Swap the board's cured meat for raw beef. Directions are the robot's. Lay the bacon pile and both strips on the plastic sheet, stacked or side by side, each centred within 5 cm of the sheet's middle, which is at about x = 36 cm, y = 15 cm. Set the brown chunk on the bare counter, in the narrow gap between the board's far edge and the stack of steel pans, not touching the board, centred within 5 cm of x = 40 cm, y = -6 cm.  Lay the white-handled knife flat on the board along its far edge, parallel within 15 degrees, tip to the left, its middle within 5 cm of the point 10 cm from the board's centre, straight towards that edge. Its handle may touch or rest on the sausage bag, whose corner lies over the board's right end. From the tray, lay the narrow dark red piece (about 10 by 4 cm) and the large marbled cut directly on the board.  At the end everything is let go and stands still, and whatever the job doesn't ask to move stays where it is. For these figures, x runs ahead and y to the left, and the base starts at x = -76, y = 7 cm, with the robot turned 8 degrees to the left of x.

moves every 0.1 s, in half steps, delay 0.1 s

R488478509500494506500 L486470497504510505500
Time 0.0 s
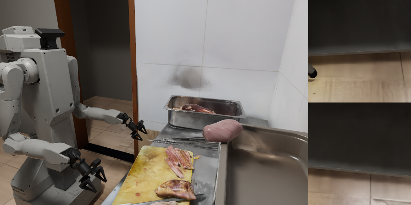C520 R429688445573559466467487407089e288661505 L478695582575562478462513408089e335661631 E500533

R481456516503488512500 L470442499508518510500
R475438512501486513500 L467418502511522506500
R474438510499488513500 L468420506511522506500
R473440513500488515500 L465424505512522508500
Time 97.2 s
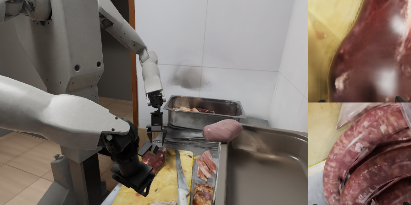C520 R486612363516597520580500440060e375524345 L500632458500594466400501502051e483544576 E507563

L541484552498488496500
L527490549497490499500
L520486553495488503500e503458545
L523484564495484503500e504448553
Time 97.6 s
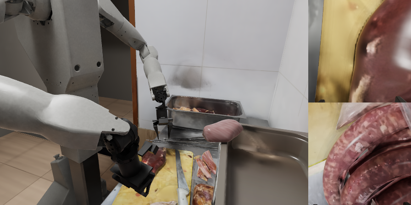C520 R486612363516597520580500440060e375524345 L507629467504593464400502493051e483537585 E507563

L534486555499488498500
L537486551498488496500
L534482550495486498500
L529482564494484501500
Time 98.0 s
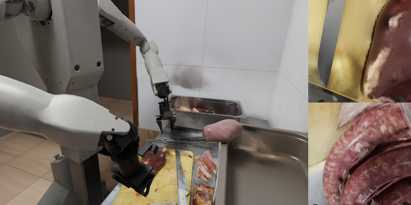C520 R486612363516597520580500440060e375524345 L515626476510592462401503483051e483530593 E507563

L521492554498490501500e506454532
L526490552498490501500e509452529
L538478553496486500500
L549472559494482496500
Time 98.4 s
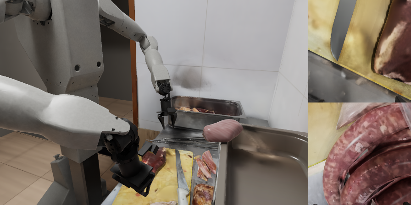C520 R486612363516597520580500440060e375524345 L519624486512591460403502475051e483522600 E507563

L530486552499488498500
L521490552498490501500
L528486551494486501500
L537482567495482498500
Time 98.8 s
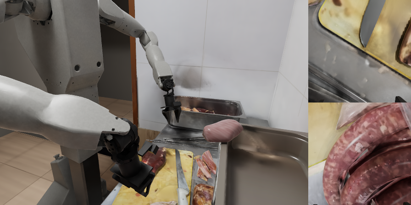C520 R486612363516597520580500440060e375524345 L525621496516589458406501466051e482515605 E507563

L531486554499488498500
L528486551497488499500
L530484552494486501500
L536484569496482500500
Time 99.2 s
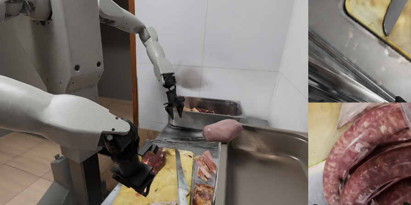C520 R486612363516597520580500440060e375524345 L531618505521588457410500457051e482507609 E507563

L530488557499488498500
L529488555497488499500
L528486556494482501500
L532488571495478502500
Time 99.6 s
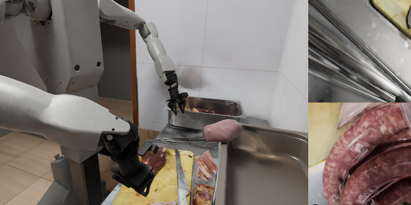C520 R486612363516597520580500440060e375524345 L536616516525587457414498448051e481499613 E507563

L528490557498486501500
L529490555497486499500
L529490559492482502500
L529492573493478503500
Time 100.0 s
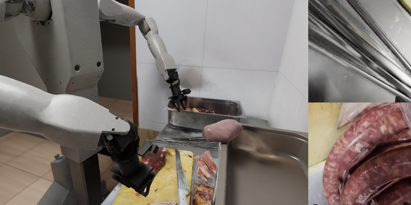C520 R486612363516597520580500440060e375524345 L541614526529585456421495439051e481492615 E507563

L525496559498484501500
L524494557498484501500
L521496561493480503500
L521498574492476506500
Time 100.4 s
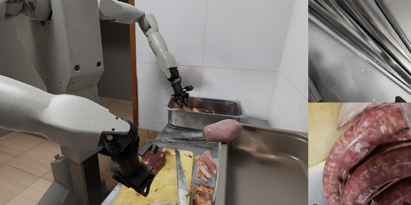C520 R486612363516597520580500440060e375524345 L546614536533584456430491430051e481487617 E507563

L528498586495476504500
L531494578495478502500
L524494562495482502500
L516498550496486502500
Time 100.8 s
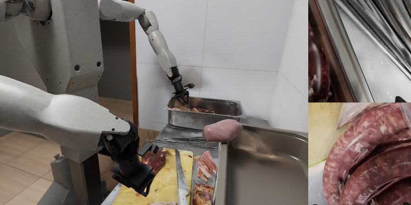C520 R486612363516597520580500440060e375524345 L551614551536583458441485420051e481482618 E507563

L513498538496488502500
L512496532496488502500
L511494528498490501500
L510496526498494501500
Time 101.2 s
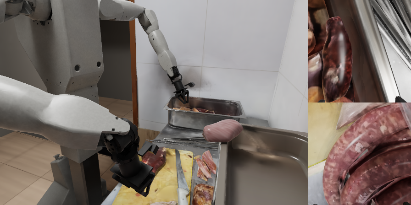C520 R486612363516597520580500440060e375524345 L552614557538583459448483416051e481481618 E507563

L510496522498494501500
L510496522498494501500
L508496518497494499500
L509496520497494499500
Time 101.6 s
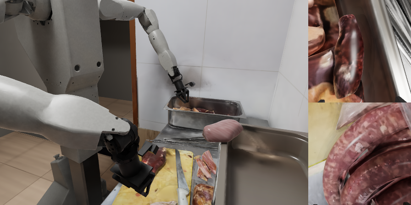C520 R486612363516597520580500440060e375524345 L553614560539583459451481415051e481480618 E507563

L506496517
L503496512
L505496506
L504496505
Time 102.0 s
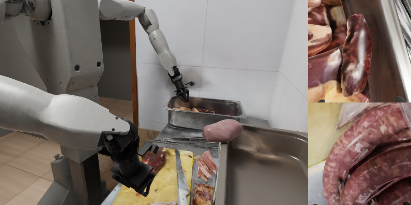C520 R486612363516597520580500440060e375524345 L554614561539583459452481415051e481479618 E507563

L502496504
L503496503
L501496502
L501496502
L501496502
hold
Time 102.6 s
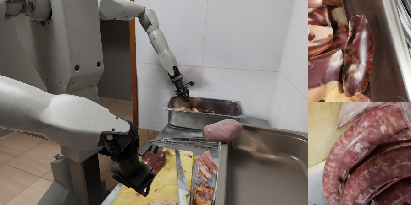C520 R486612363516597520580500440060e375524345 L554614562539582459452481414051e480481618 E507563

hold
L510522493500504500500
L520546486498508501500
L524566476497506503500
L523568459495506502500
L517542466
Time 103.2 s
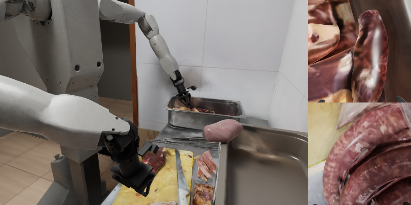C520 R486612363516597520580500440060e375524345 L558625560536583457448480417051e480491616 E507563

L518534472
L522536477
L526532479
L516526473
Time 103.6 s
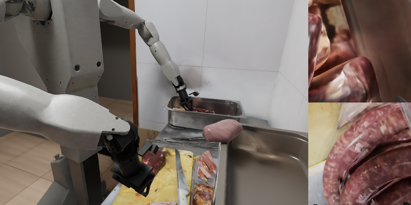C520 R486612363516597520580500440060e375524345 L562632557537582457448480417051e479502613 E507563

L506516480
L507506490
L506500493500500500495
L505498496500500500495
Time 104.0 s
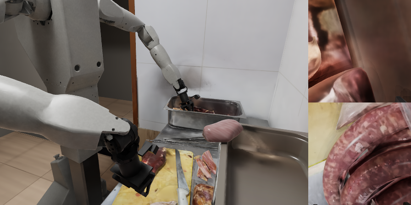C520 R486612363516597520580500440060e375524345 L562635554536582457448479417050e479507611 E507563

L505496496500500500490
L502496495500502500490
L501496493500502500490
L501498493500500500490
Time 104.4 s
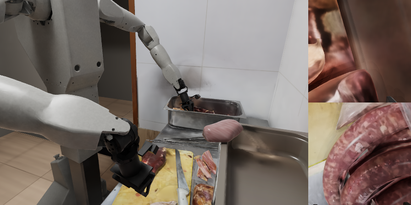C520 R486612363516597520580500440060e375524345 L562635555536582457448479417035e479507611 E507563

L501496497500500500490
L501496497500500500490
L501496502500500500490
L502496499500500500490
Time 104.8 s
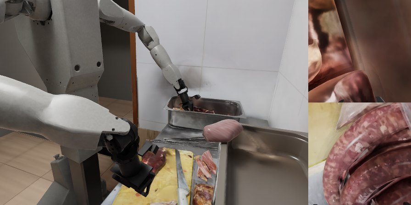C520 R486612363516597520580500440060e375524345 L562635554536582456448479417018e479507611 E507563

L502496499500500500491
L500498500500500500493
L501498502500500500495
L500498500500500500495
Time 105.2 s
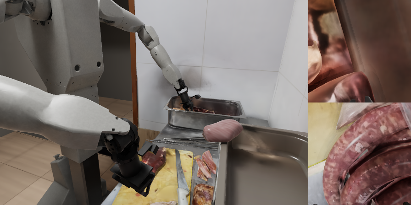C520 R486612363516597520580500440060e375524345 L562635554536582456448479417003e480507611 E507563

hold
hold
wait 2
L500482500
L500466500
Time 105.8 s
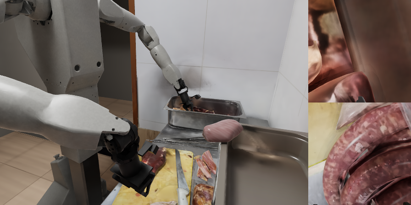C520 R486612363516597520580500440060e375524345 L562635554536582456448479417000e480505612 E507563

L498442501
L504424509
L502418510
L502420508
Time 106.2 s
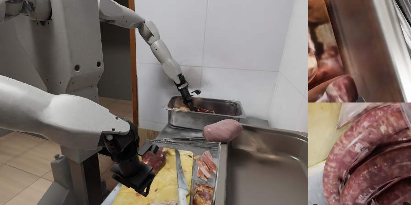C520 R486612363516597520580500440060e375524345 L563622553537582456448479417000e481497614 E507563

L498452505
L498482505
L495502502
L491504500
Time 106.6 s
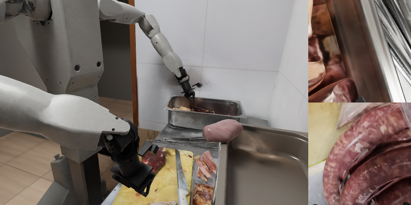C520 R486612363516597520580500440060e375524345 L564615553537582456447479417000e481489616 E507563

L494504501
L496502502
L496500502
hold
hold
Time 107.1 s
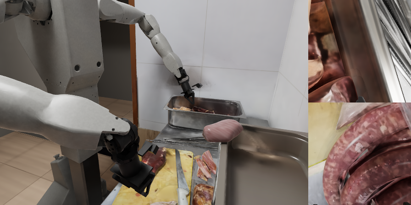C520 R486612363516597520580500440060e375524345 L563615553537582456448479417000e481489616 E507563

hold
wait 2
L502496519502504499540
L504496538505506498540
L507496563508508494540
